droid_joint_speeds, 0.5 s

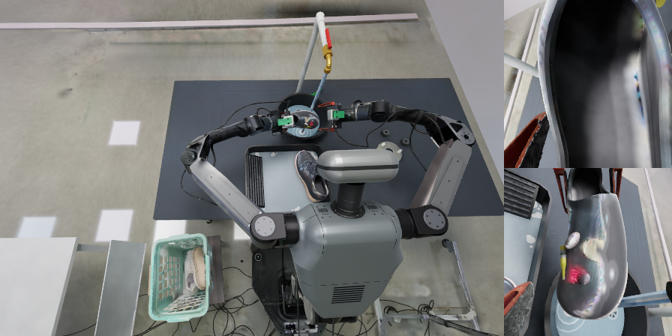R joints 42 135 -63 -7 -35 -28, 485 -58 310, 30 77 -56, 88 1 48, 90. L joints -34 135 -66 25 36 18, 515 99 244, 44 -66 -61, -85 -9 -51, 65. Camera -67 288 1166, 36 -2 -93, -6 -100 0

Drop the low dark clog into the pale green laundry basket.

[0.02, -0.03, 0.02, 0.03, 0.00, -0.01, 0.00, 0.00, -0.01, 0.00, -0.02, 0.00, 0.02, 0.74]
